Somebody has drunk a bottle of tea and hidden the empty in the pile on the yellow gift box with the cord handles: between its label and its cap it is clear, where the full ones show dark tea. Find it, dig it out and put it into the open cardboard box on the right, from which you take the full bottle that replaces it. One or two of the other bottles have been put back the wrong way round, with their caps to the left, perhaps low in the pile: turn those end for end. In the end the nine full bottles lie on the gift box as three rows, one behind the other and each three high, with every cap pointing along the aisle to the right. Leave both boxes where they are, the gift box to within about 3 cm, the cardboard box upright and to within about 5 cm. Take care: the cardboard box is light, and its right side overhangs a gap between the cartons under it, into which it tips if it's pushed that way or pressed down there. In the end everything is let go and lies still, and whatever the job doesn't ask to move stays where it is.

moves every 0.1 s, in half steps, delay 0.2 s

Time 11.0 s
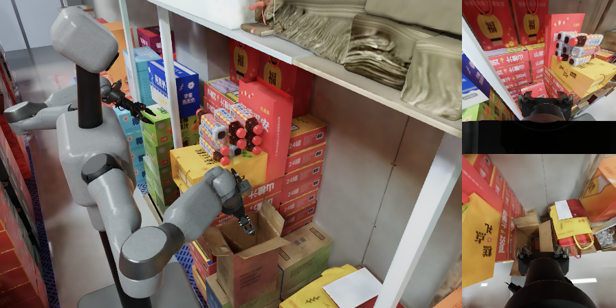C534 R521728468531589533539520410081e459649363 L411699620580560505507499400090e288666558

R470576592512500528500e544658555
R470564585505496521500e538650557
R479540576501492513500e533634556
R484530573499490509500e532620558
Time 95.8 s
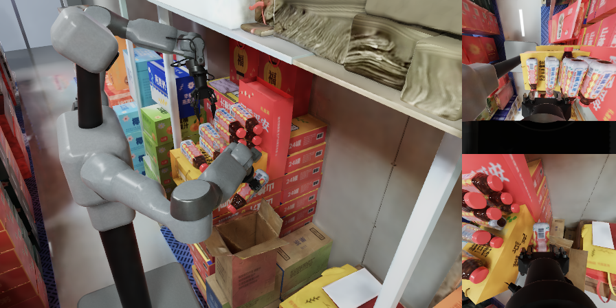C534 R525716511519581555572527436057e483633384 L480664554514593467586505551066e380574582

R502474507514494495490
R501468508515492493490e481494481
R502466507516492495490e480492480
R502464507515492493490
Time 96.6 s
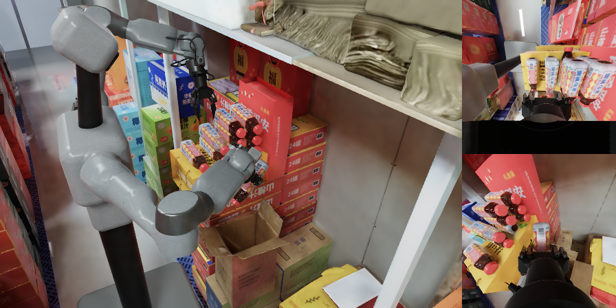C534 R525705513518568571581532450057e475635376 L480664554514593467586505551066e380574582

R507466508515494493490e487496488
R504472505511494495490
R506472505514494495490
R506468505515492493490
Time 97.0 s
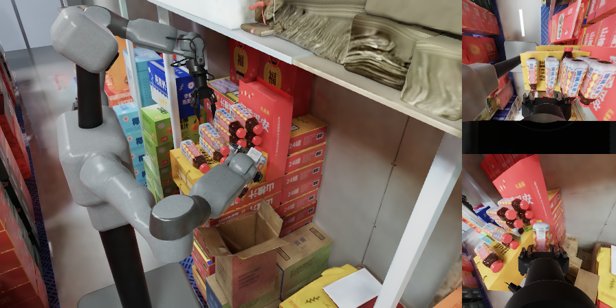C534 R524699514515560578585533458057e473636373 L480664554514593467586505551066e380574582

R504468505515492493490
R505468506516494495490
R505476504512496497490
R505476504511494495490
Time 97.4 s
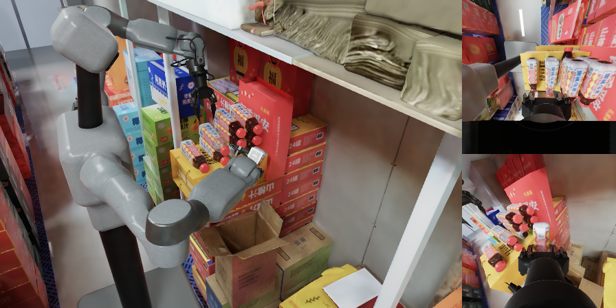C534 R524694515513553584588532465057e471637372 L480664554514593467586505551066e380574582

R502468507515492493490
R504464508518492493490
R505466506516492495490
R505476504511496495490
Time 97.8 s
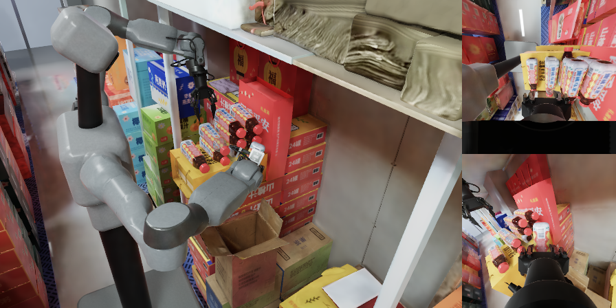C534 R524689516510545589591532473057e470638370 L480664554514593467586505551066e380574582

R505460506519490491490 L511488495492504497500
R502440511528482488490 L521474488484506491500
R505436511531482488490 L536458482475506487500
R503438512529482487490 L540450475472510484500
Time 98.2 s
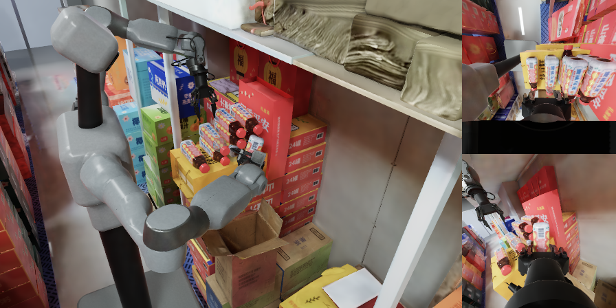C534 R523681518504532595594529486057e470639370 L481663554515592463587506549066e381575583

R502456511521488491490 L537464483478508486508
R504472508513492492490 L529478487486504492508
R501476506511492495490 L525486489489504495506
R502472507512492494490 L525486489488504493500
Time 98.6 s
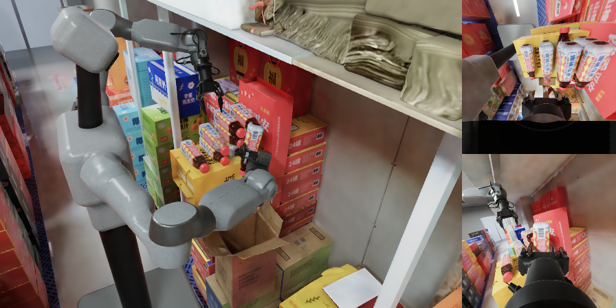C534 R524671520496515599597523501057e472639372 L488655550521583448590505543070e382579589

R502472507514494495490 L524486490488504493500
R500476507510494497490 L520488493491502496500
R500480507510494497490 L521490491491502496506
R501474506511494495490 L525492489491504496506
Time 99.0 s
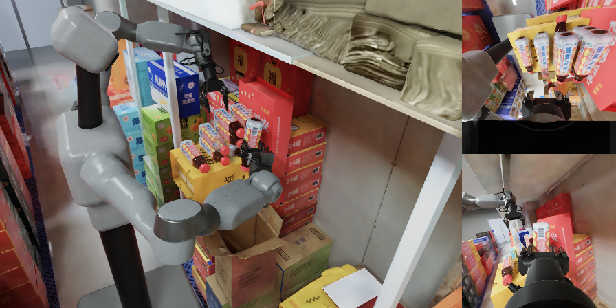C534 R524666520491508599598519507057e475638374 L493652548523577441591505541073e386582591

R501476506511494495490 L527492490491504496500
R501474506512494497490 L528492488489504495500
R501476506510494497490 L527492487489504495500
R502478507510494497490 L525494489491502496500
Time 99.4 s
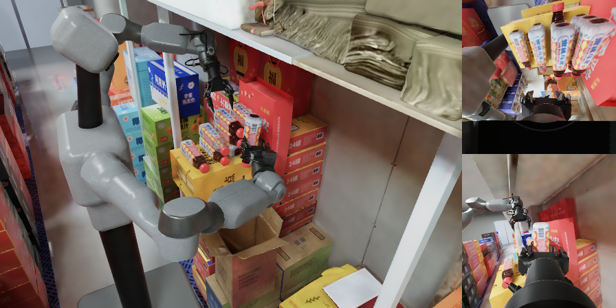C534 R523662521487501599598516513057e477638376 L498650546524572435592504538079e390585593

R502476507511496495490 L524492490494502495500
R501478506510496497490 L524494490494504495505
R498478506510494497490 L525494489491504496505
R501476506511494495490e516490519 L527494490491502496500
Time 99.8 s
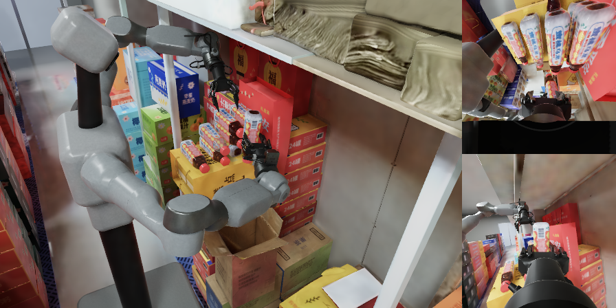C534 R523659522483496599598512517057e479637379 L503648544525567430593503536080e394587594

R502478507511494495490 L527494490491502496500
R502482507508496496490 L524494488492504494500
R501482506507496498490 L521498491494504495500
R499482504507496498490 L519496491494502498500
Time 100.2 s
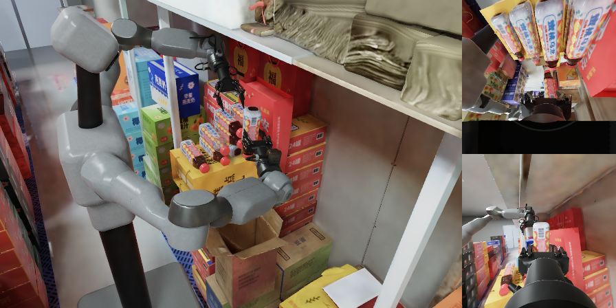C534 R523655522479490597597508522057e481636381 L508647542526561425594502534084e399590595

R502480504507496498490 L518496493494502498500
R502484504507496498490 L513496492
R502484504507498498490 L512498494497502498500
R502486504506498499490 L513496492495502496500e510518510
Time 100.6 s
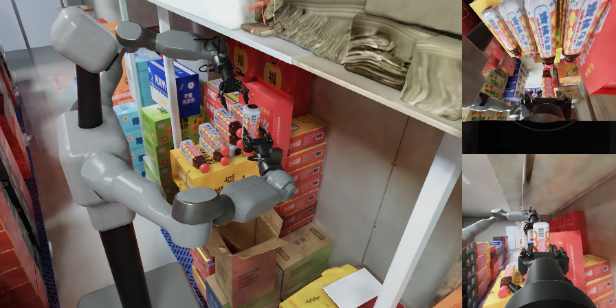C534 R523653523476488596597506524057e483636383 L512646541526558423594502533084e402592595

R500486503506498499490 L512498494e510518510
R502486504506498499490 L511498495496500499500
R502486504506498499490 L510496497497502498500
R502488504 L510498497
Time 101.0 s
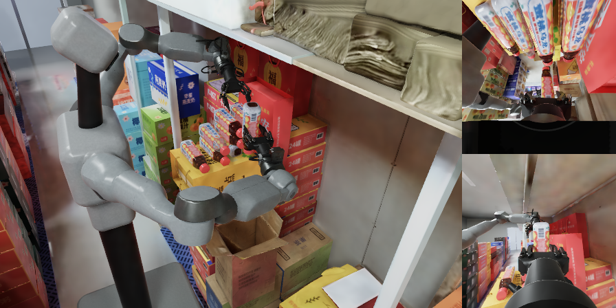C534 R523651523474485595596504526057e484636384 L514646539526555421595501532084e404595596

R500488503506498499490 L509498494497500498500
R502488501506498499490 L509498494
R503488502504498498490 L508500496496502499500
R503488502 L509498494
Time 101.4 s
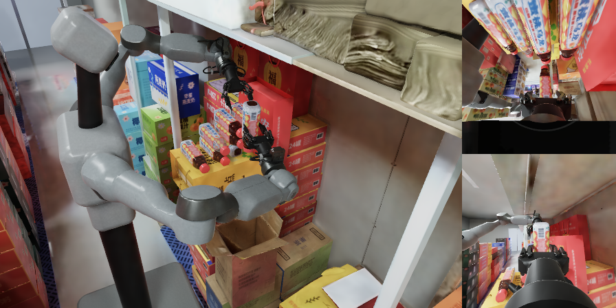C534 R523650523473483595596503528057e485636386 L516645539526553420595500531084e406596597

R502486504506498499490 L509498494497502498500
R500486503506498499490 L508496493
R500488503506498499490 L508500496
R500488503 L509498494497502498500
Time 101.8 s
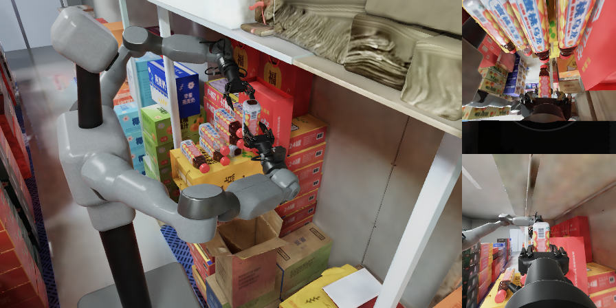C534 R523649524472482594596501529057e485636387 L518645539526551418595500531084e408598597

R502490504 L506498495e507514508
R503492502 L502500497
R503492502
R502492501
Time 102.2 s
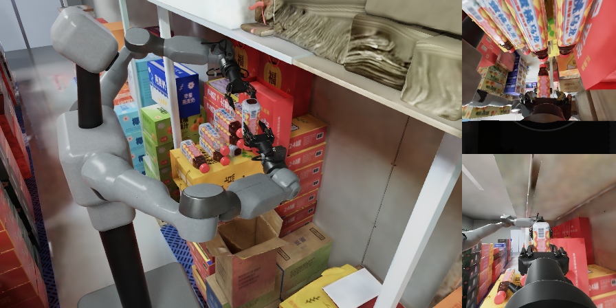C534 R522648524471480594595501530057e486637387 L519644538526550417596500530084e409599597

R500494500
hold
hold
hold
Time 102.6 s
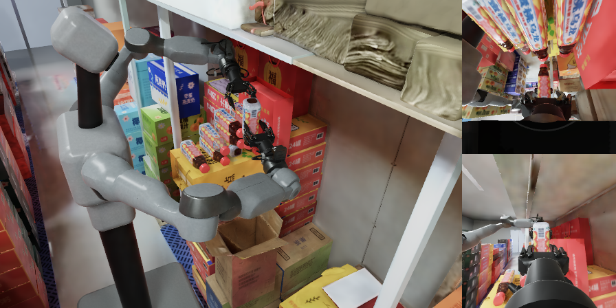C534 R523648524471480593595501530057e486637387 L519644538526550417596500530084e409600597

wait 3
L503506490499500502494
L507514480499500502494
L504516474499500502495
L503514472
L500510480
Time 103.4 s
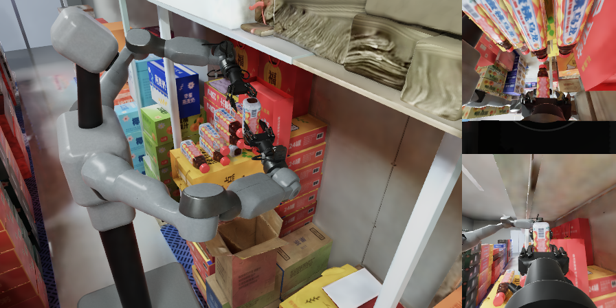C534 R523647524471480593595500530057e486637387 L520646536527550417595500531079e410600597

L500510480
L503510480
L502510477
L501508478
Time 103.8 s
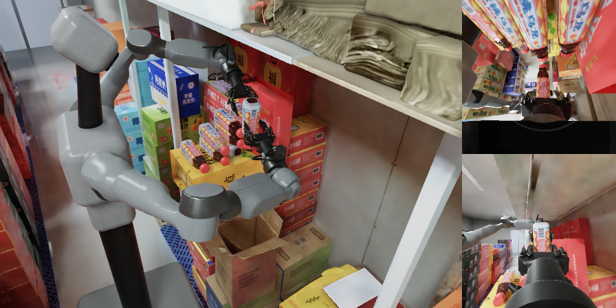C534 R523647524471480593595500530057e486637387 L521648533527550417595500531078e411600596

L500508480
L500508483
L499506484
L499504487
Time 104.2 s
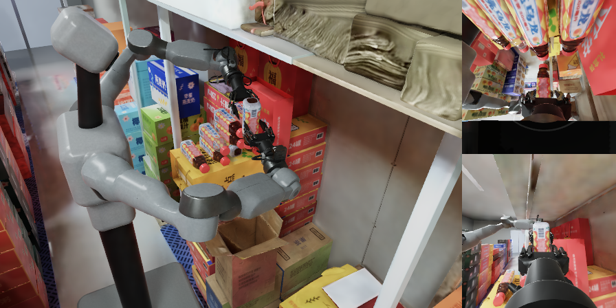C534 R523647524471480593595500530057e486637387 L522650530527550417595500531078e412600596

L499504487
L501504486
L499504484
L498504486e505510504
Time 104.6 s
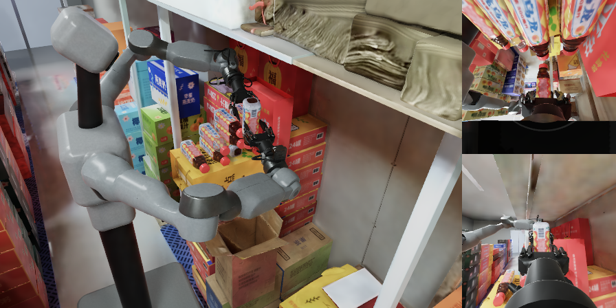C534 R523647524471480593595500530057e486637387 L522651528527550417595500531078e413601595

L499506487e505510504
L500506490
L500506490
L499504487
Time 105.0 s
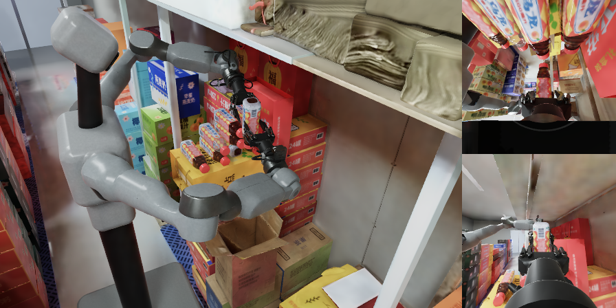C534 R523647524471480593595500530057e486637387 L523651527526549417595500530078e413602596

L498504489
L498504489
L499504487
L498506486
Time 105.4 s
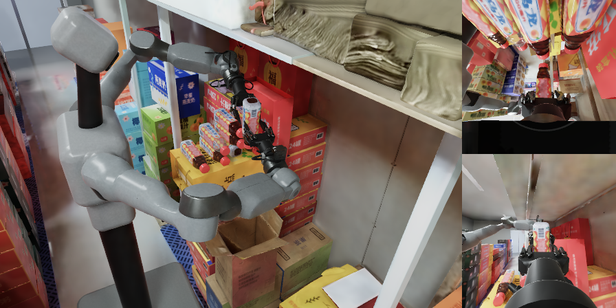C534 R523647524471480593595500530057e486637387 L523652526526550417595500531078e414602595

L498504489
L498502493499502502460
L498500493498502499460
L498498496498502499472
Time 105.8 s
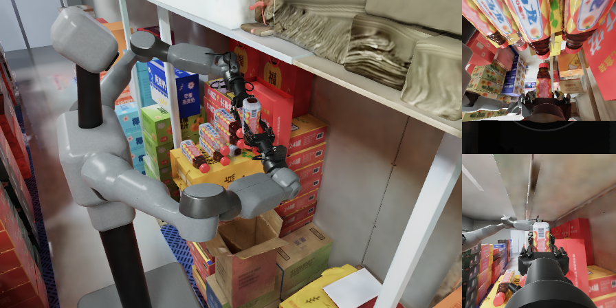C534 R523647524471480593595500530057e486637387 L523653524526550417595501530072e415602595

L500498497500500500482
L500498497500500500482
L500498497500500500482
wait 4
R500502500501500498523
R500502500501500498523
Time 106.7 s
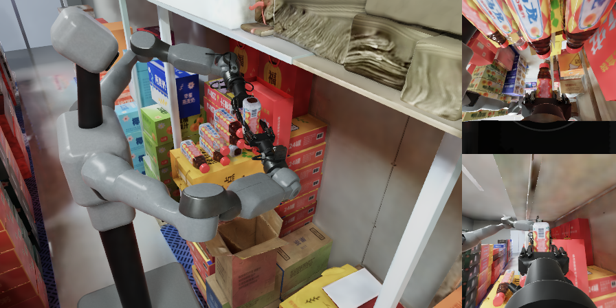C534 R523647524471479593595500530057e486637387 L523653524526549417595501530056e415602595

R500506503500500500519
R502512501497500500505 L500496503
R502510501
R501506498
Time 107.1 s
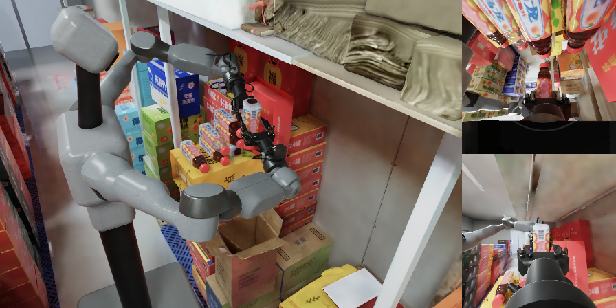C534 R523646524471478593595499530078e486637388 L523654523525550417595501530056e415602595

hold
R503508492 L499488509
R505512484 L497480515
R508514479 L497474520
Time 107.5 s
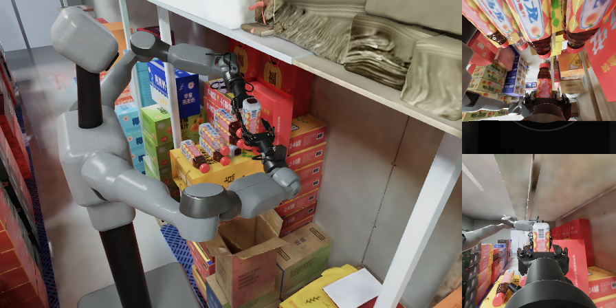C534 R523647524470479593595499530078e486637387 L523653524525550417595501530056e415602595

R509516477 L496472519
R508514479 L497476518
R502518484499498502500 L497478518
R497522490497498500500 L496478519500496500490
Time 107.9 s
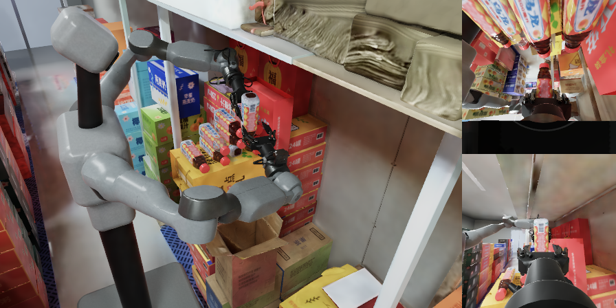C534 R524649521470479593595499530078e486637387 L522649527525549417596501530056e413601596

R495526496498498499500 L495476521
R492524497497496498500 L491478519501496498490
R492528497 L491480519
R492524497497496500500 L492480521500496500490
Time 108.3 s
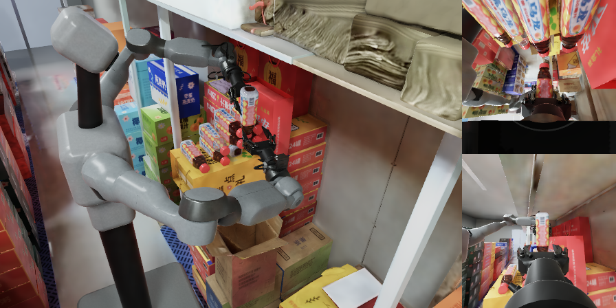C534 R523653519469480593595499532078e486638386 L521645531527549417595501531056e410600597

R491528496 L492482521502494501490
R492524497496498499500 L493482520
R488526499496496499492 L492488511501494498490
R487524501497496498492 L492494514503490500490
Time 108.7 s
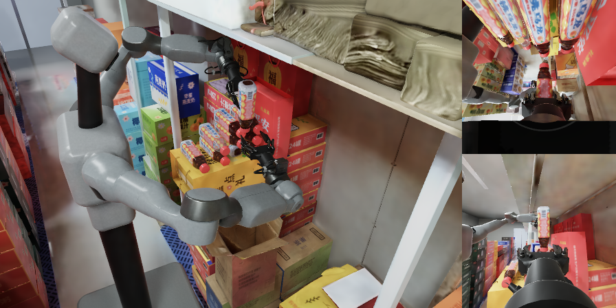C534 R522658518467482593594499534078e486639387 L519641535530550418594500534056e406598598

R488528503497496498495e503516502 L489494515502490501490
R488530503496496499500e503518502 L489494512503490500490
R488526503497496500500 L488496513503488500490
R489526502497496500500 L486496512503490500490
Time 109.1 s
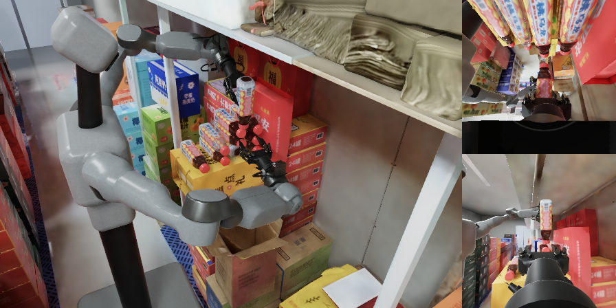C534 R519663518464485592593499536071e487640388 L518639538534550421592500539056e402597599

R488526503497496498500 L487496511502490501490
R488528503497496498495 L490498510502490501490
R486530502496496499495 L489496509501490498490
R485530504496494499500 L489498509501490498490
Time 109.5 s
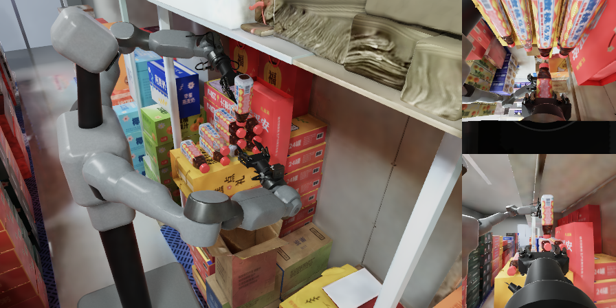C534 R517668519461488591592499539071e488642389 L516638541542552425588499548056e394595601

R485528504496494499500 L489498509502490501490
R485530504496496499500e503516502 L490498507502490501490
R486530502496496499500e502518501 L491498509501490498490
R489524502498496499500 L490498510503490500490
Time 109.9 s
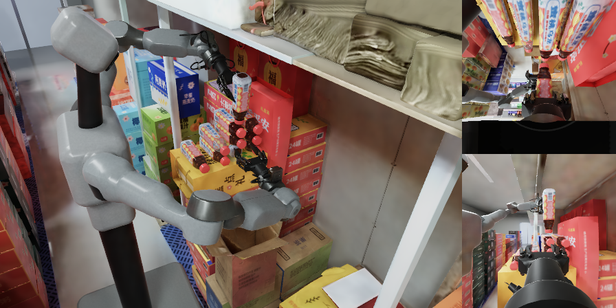C534 R514674520458491590591499542067e489643390 L514637544547552429584498555056e388594602

R488524503498496499500 L489500509502490501490
R486524509496496499500 L490496507501490498490
R485526511 L490498510503488500490
R483526513498496499500 L489498509502488501490
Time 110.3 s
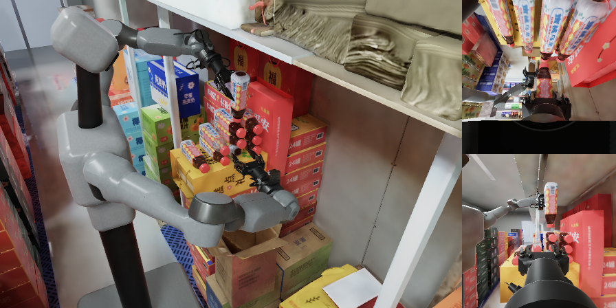C534 R511679520456493589590499544067e489645391 L513636546553553434579497561056e383593602

R480526510497494500500 L489498509501490498490e472506507
R482526511496494499500 L489500512503490500490
R486524509e502518504 L490498507503492500490
R487516515e502520504 L489494509503488500490
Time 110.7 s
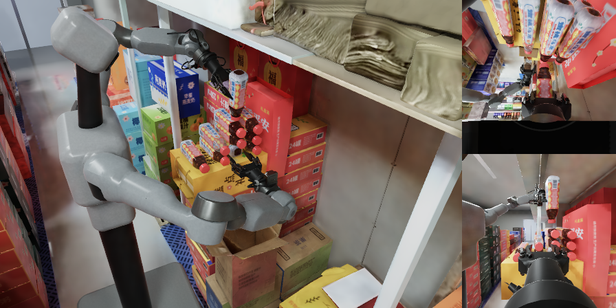C534 R508684522453495588588499547067e491646393 L511636549559553439574496568056e377593603

R487510521500498500500 L488498516503484500490
R482508524 L487496515503484500490
R481508526 L485498514503484500490
R483506520500496500500 L487498511503488500490
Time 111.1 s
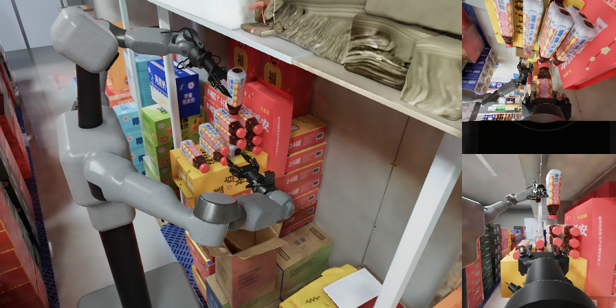C534 R506687525452496588588499548067e491648395 L510635552564554445568494573056e372593604

R490504510 L486498512503488500490
R496500505e498512499 L485496517504484498490
R500498500e496514492 L484496518504482498490
L485498514503486500490
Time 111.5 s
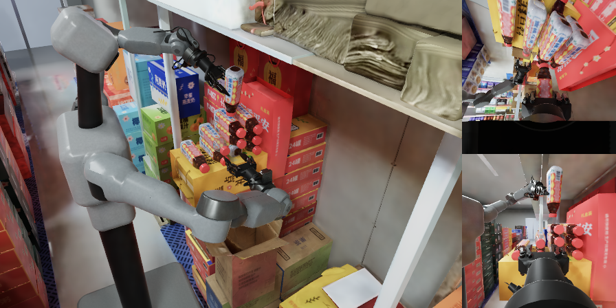C534 R504688529450497587587499550067e493649397 L507634556570555455558493581056e365594604

L489498509503490500490
L490498510503490500490
L490498510503490500490
L492498511503490500490e481486486
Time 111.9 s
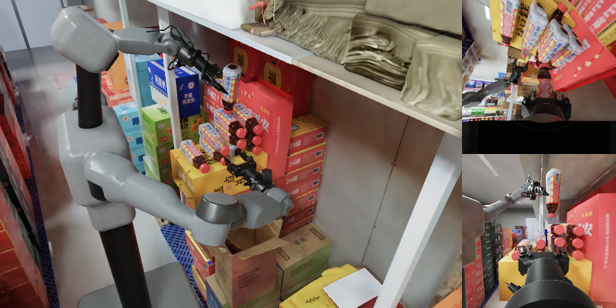C534 R504688529450496587587499550067e493650397 L505633559575555463549491587056e360594603

L492498511503490500490e480482483
L493498510504490498490
L494498508504492498490
Re496512495 L492500507503494500490
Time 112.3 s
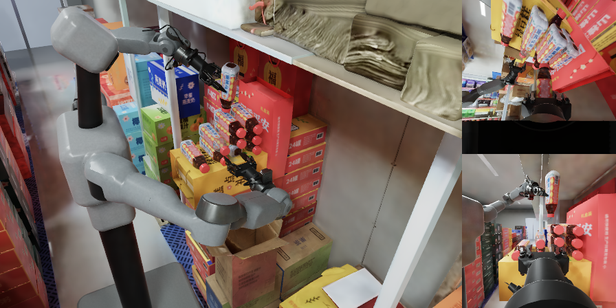C534 R504688529451496587587499549067e493650397 L503633561577555469543491590056e357592602

Re496512495 L494498508501494498490
L495500506501494498490e490482483
L495500506502494501490e489478477
L496498509504494501490
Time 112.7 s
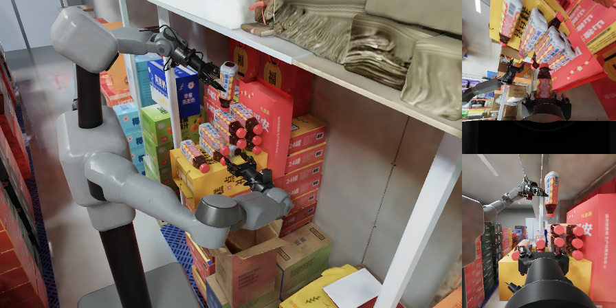C534 R504688529450496587587499550067e492652396 L502632562579555473538489592056e354592601

L496498509503494500490
L495500506503494500490
L494500508503494500490
L494498508503494500490e490482480
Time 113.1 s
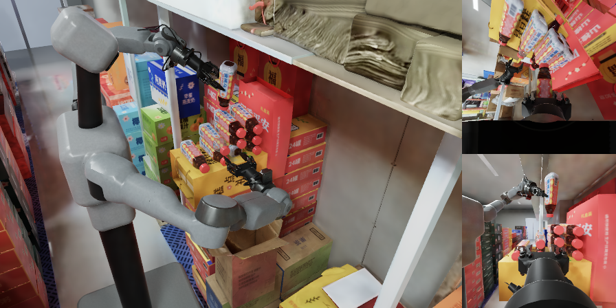C534 R504688529450496587587499550067e492652396 L501632564580555477534489593056e352589598

L496498509501492498490e489480477
L496498509504492498490
L498500506
Re496510495 L499500502
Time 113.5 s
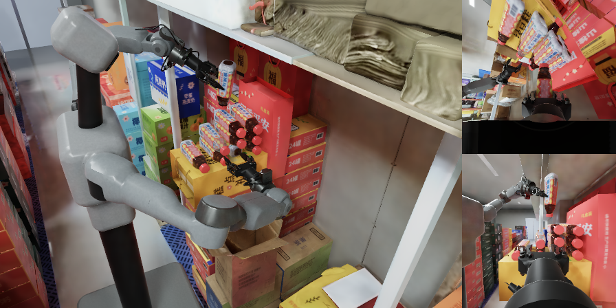C534 R504688529450496587587499550067e492652396 L500632565581555481530489595056e351587595

Re496510495
hold
hold
hold
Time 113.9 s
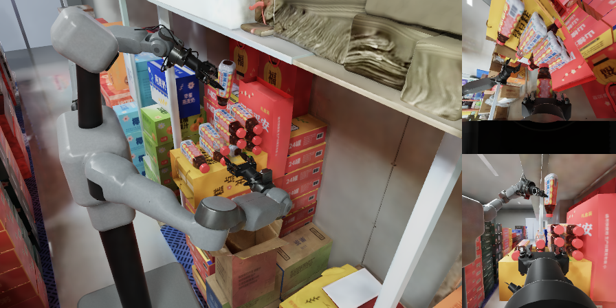C534 R504688529450496587587499550067e492653395 L500632565582555483528488595056e350587595

hold
hold
hold
hold
hold
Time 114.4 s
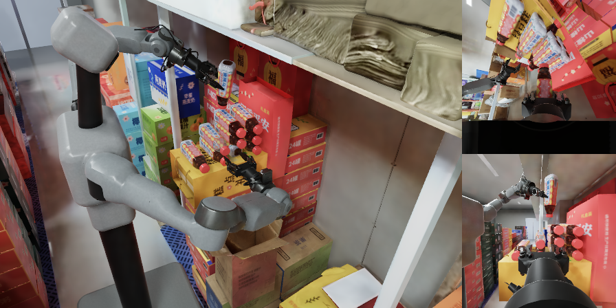C534 R504688529450496587587499550067e492653396 L500632566582555483528487595056e350586595

hold
R493504510 L501500498479486505490
R486504519 L501500498457472508490
R478504523499496502500 L498500499453470510490
R481502516 L498500499471482506490
R484504518 L500498500468480506490
